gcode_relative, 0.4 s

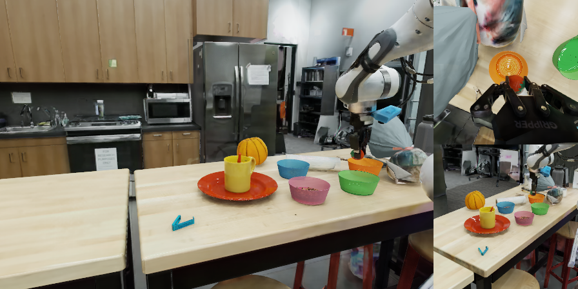R 402 -357 82, -1 -15 -99, -9 98 -15, 44. Camera -53 635 337, 79 -57 -22, -59 -81 -1

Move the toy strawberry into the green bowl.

G91 G1 X-48.2 Y94.2 Z2.9 A6.2 B0.1 C-8.8 S3.0
